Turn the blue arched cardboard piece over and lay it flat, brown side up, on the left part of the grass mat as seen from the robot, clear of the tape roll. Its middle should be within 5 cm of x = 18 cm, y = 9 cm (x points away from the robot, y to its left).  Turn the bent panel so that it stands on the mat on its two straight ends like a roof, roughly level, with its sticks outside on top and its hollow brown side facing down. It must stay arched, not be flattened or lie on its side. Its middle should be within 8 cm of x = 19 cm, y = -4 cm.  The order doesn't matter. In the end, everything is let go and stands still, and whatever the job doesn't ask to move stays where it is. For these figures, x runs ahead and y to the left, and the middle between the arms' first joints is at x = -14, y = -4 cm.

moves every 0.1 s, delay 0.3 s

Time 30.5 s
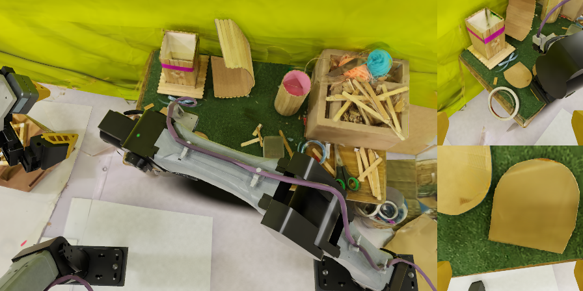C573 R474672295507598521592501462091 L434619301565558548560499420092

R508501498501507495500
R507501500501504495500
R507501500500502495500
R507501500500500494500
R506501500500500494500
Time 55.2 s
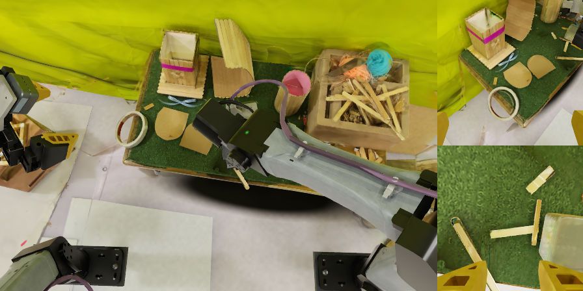C573 R514667297509596528599488510036 L434619301565558548560499420093

R497498501
R498499500
hold
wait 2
R500511496493502502470
R501519493488503503470
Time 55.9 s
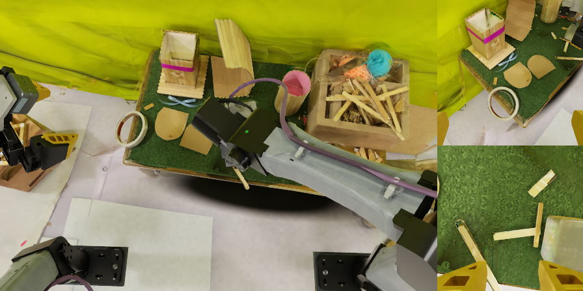C573 R513666297508596529599489510036 L434619301565558548560499420093

R501525491485504505487
R502530491484504504500
R502533491484504503500
R503533490484503502500
R503530490485503502500
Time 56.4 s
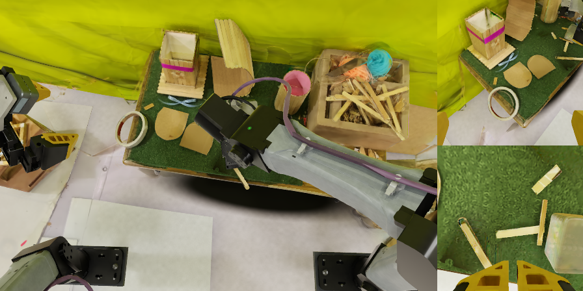C573 R513668297504597523600494508002 L434619301565558548560499420093

R504527490487502502500
R504526490488501501500
R504527490489500500500
R505529489489500499500
R506527489490499498500
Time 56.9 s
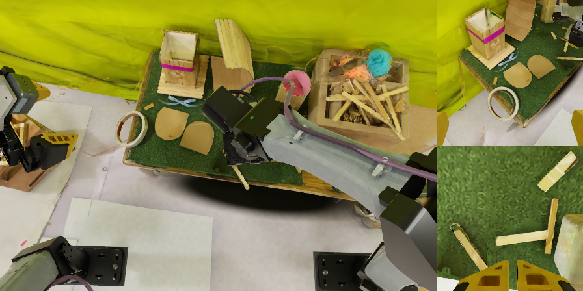C573 R513672297500599514600500505002 L434619301565558548560499420093

R507524488491499498500
R507521488492499498500
R508521488492499498500
R508520488492499497500
R508520488492499497500
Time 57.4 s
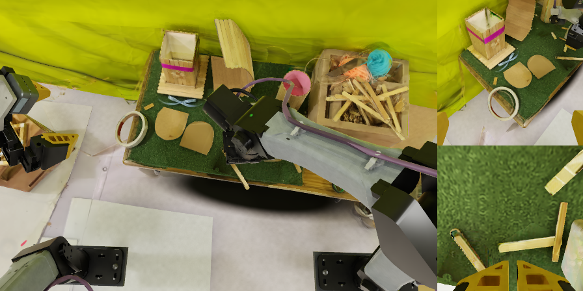C573 R512675297499599512600501504002 L434619301565558548560499420093

R507517490493499497500
R505511493495500498500
R502504497
R501503498
R501503498
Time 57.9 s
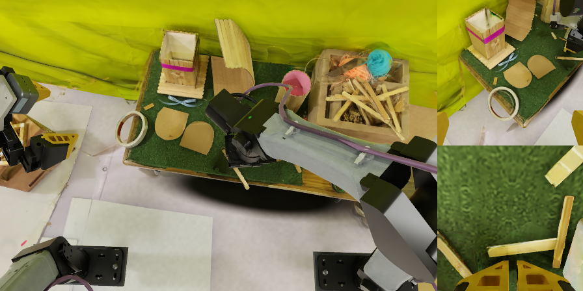C573 R514679295500600507600499505002 L434619301565558548560499420093

R501503498
R501503498
R501503498
R501503498
R501503498
R501503498
R501503498
R501503498
R504503499
R506504500
R506504505
R506504509
R507504517501499499500
R506504524503498498500
R505504521503498497500
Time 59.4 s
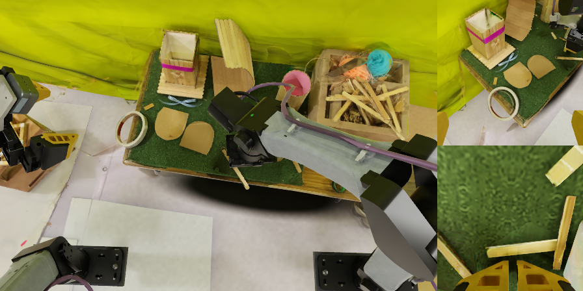C573 R514679295498600505600502505002 L434619301565558548560499420093

R504504521503496497500
R504504520504495497500
R505504522504494497500
R505504518504496496500
R504504517505496496500
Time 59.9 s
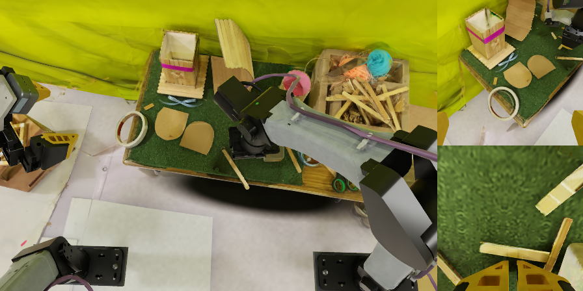C573 R515679301496600504600503508002 L434619301566558548560499420093

R504504517505495496500
R505504518505495496500
R505504521505495497500
R505504520505495497500
R504504517504497497500
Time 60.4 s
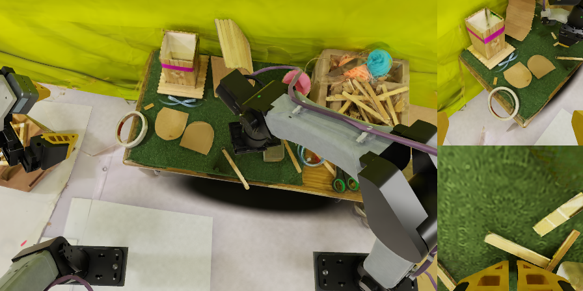C573 R515679304496600506599503514002 L434619301565558548560499420093

R504504513504498496500
R503505511503499496500
R503505510503500496500
R504505510503500496500
R504505509503501496500
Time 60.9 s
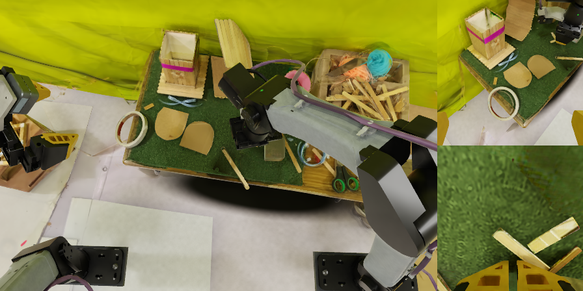C573 R516679307495600507598504519002 L434619301566558548560499420093

R504504508503501497500
R504504507503501497500
R504505507503501497500
R504504506502501497500
R504504506502501497500
R503504505502501497500
R503504504
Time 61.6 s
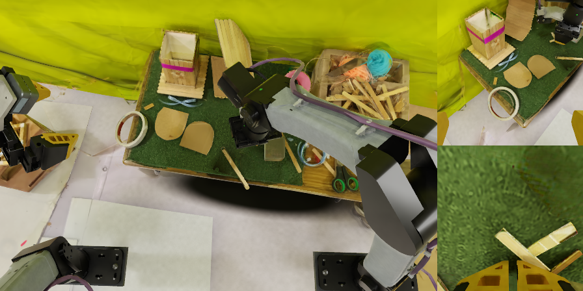C573 R516679308496600508598502519002 L434619301566558548560499420093

R503504503
R503504502
R503504502
R503504502
R503504502
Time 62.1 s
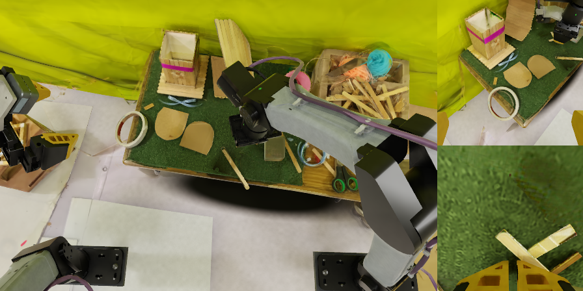C573 R516679309497600509598501519002 L434619301566558548560499420093

R503504502
R503504502
R503504502
R503504502
R499502499
R495500496
R492493493503500499500
R492485490506501500500
R492469488513502503500
R494452486519503505500
R495452494524505509500
R494457507528508512500
R495469516529510513500
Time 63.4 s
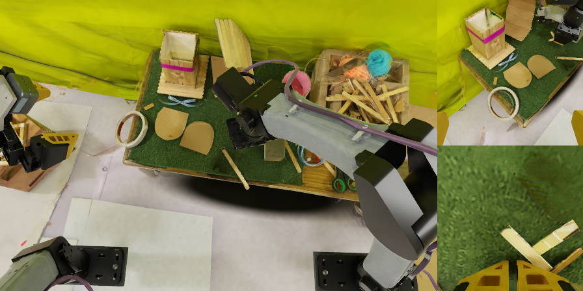C573 R516677306501599517598496520002 L434619301566558548560499420093

R495477518529511513500
R492475520530510514500
R489469522532510516500
R487465526534509517500
R489465527534510517500
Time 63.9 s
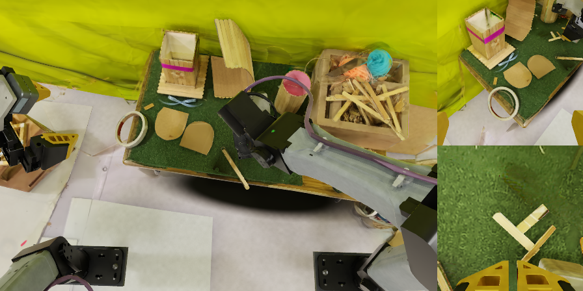C573 R518673307498590544599496511002 L434619301566558548560499420093

R490465533534510518500
R492466537534510518500
R492467539532509517500
R492470537530507516500
R494474533526506513500
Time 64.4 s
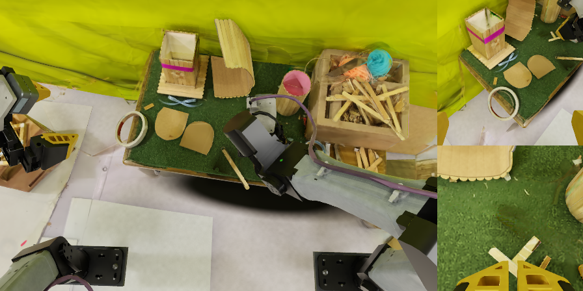C573 R518671315496570571600504502002 L434619301566558548560499420093

R494473523520504511500
R493472520518503510500
R494473517516502510500
R496478515514502508500
R498482513513502507500
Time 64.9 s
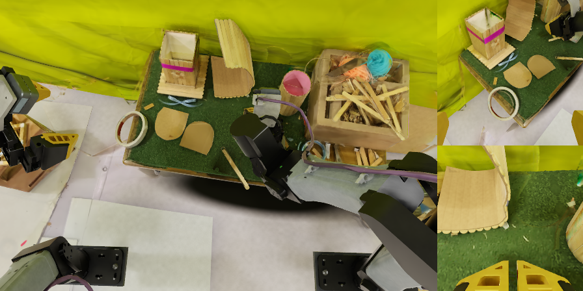C573 R518669325496550586599514497002 L434619301566558548560499420093

R496481512513502507500
R497481512513502507500
R497480511512502507500
R497480508510501507500
R496480504508500506500
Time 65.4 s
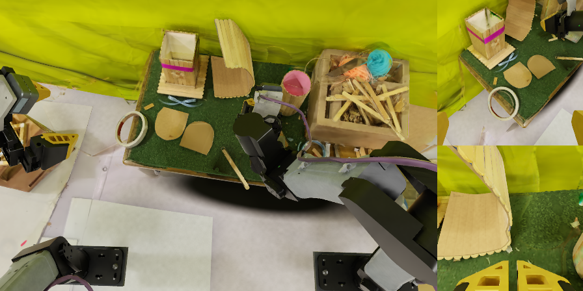C573 R518668330497541591598517495002 L434619301566558548560499420093

R496481502506499505500
R496484501505499504500
R497485500504499504500
R497486500504499504500
R497487500503499503500
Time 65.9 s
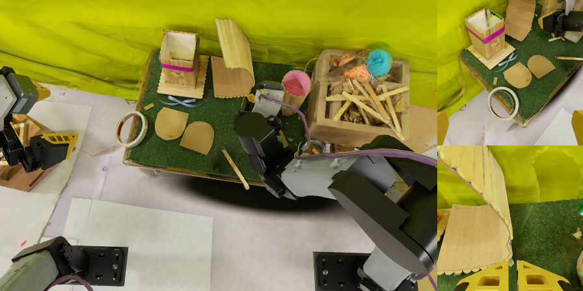C573 R518667332498536593598520495002 L434619301566558548560499420093

R497488501503499503500
R497489501502499502500
R497491501
R498495500
hold
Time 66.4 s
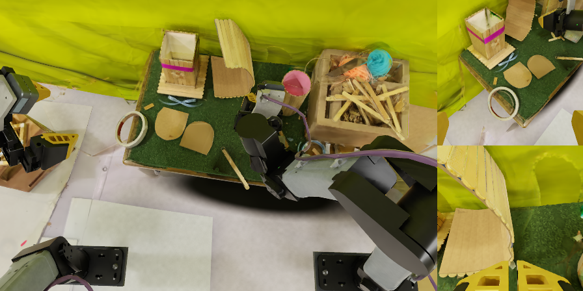C573 R518665332497533594597522496002 L434619301566558548560499420093

hold
hold
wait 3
R499504507500500499526
R498507512500499498526
R497509517501499497513
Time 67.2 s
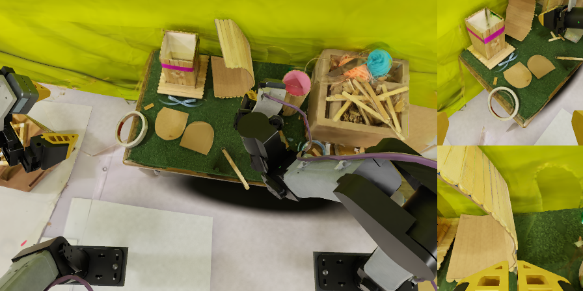C573 R518663332496532595597523496002 L434619301566558548560499420093

R496511519501499497500
R496512513
R496511511
R496509511
R496510513
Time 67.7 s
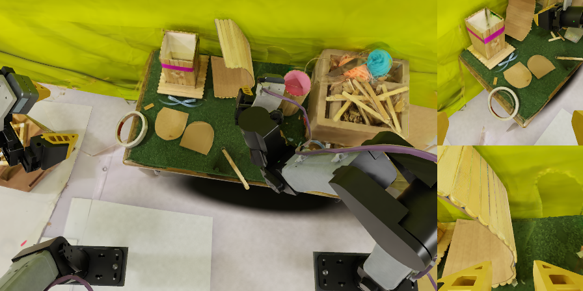C573 R518664336497532595598520496028 L434619301566558548560499420093

R496512513
R496512513
R496511511
R496510508
R496509506
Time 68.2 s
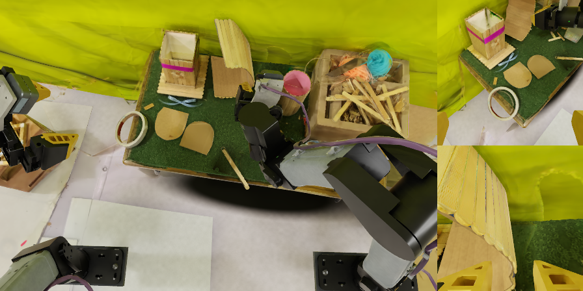C573 R518665339497531595598519497028 L434619301566558548560499420093

R496509505
R496509505
R497509505
R498507504
R499503502
hold
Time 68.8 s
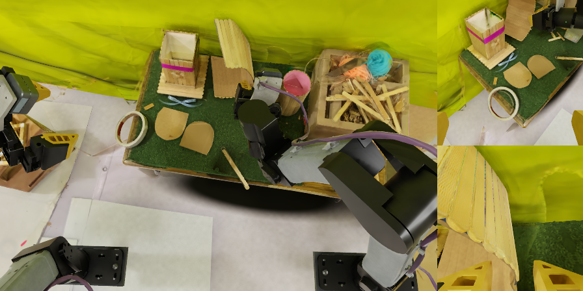C573 R517667340497531595598519497028 L434619301566558548560499420093

hold
hold
hold
hold
hold
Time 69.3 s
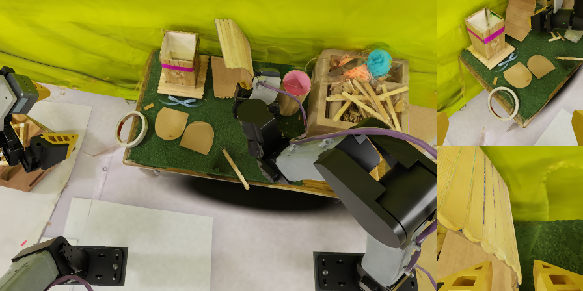C573 R517667341496531595598520497028 L434619301566558548560499420093

hold
R500501500500500499495
R500501500500500499495
R500501500500500499492
R500500500500500500492
R500499500501500500492
R500500500501500500492
R500500500500500500494
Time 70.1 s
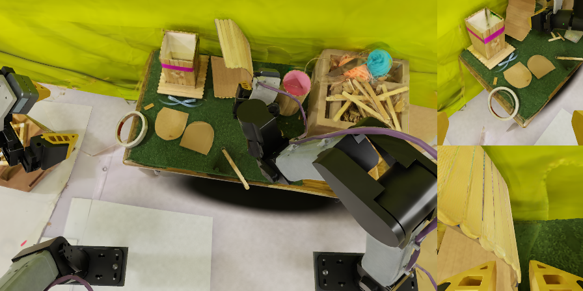C573 R517668341496532595598519497017 L434619301566558548560499420093

R500500500500500500495
R501500499500500500495
R501500499500500500495
R501500499500500500495
R501500499500500500495
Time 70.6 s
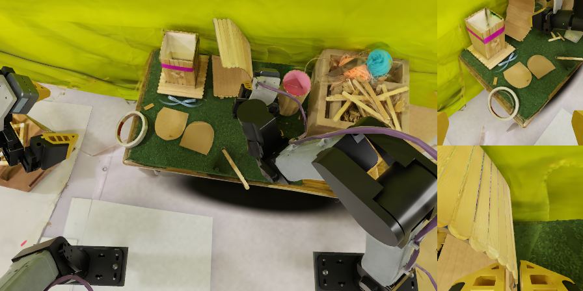C573 R517667341496531595598519498006 L434619301566558548560499420093

R501500499500500500495
R501500499500500500506
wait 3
R500485498
R499470497
R501457484502498496500
R503446473505496492500
R504456468507492487500
R504473470509491481500
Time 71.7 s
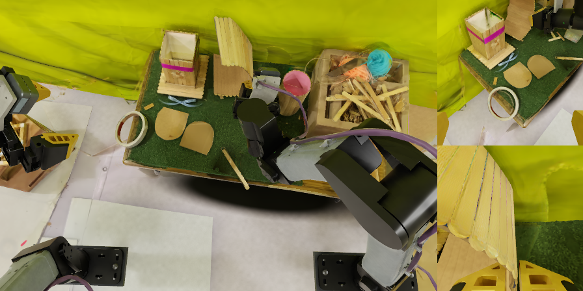C573 R517663340496531595598519498006 L434619301566558548560499420093

R503486478509490478500
R499486485512490478500
R494476489515488481500
R489469490517486483500
R488469489517485483500
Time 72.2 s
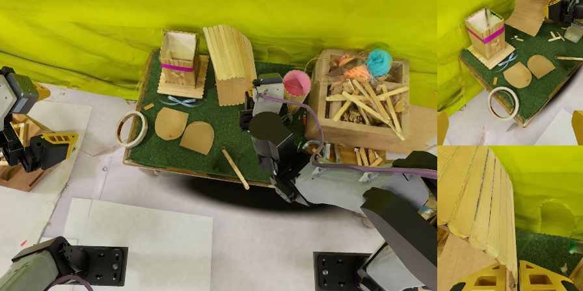C573 R519655330491526596599496511006 L434619301566558548560499420093

R487469489517484484500
R487468488517484484500
R486467488517484484500
R487467488517484484500
R487468488517484484500
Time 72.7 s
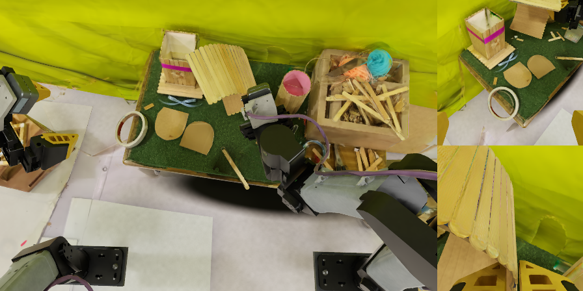C573 R517652327481517597592468524006 L434619301566558548560499420093

R488470487517484484500
R489471487516484484500
R489472487516483484500
R490472488516484484500
R490478490516484483500
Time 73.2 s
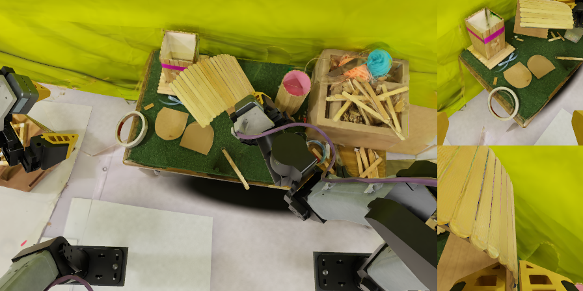C573 R514647323466511593574442534006 L434619301566558548560499420093

R489484491516484483500
R489489493516483482500
R489491494516483483500
R488494495515483483500
R487498495515483482500
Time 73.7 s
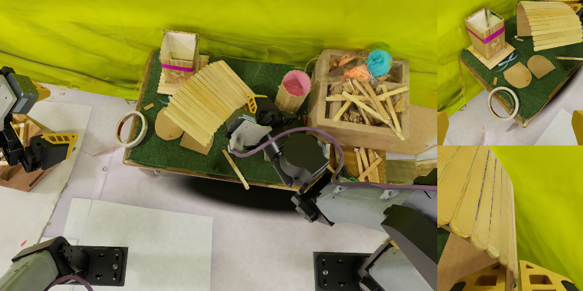C573 R511644320452508587551422536006 L434619301566558548560499420093

R487501495514483481500
R486503495514483481500
R488499496511487487500
R488501497510487487500
R488501499510487486500
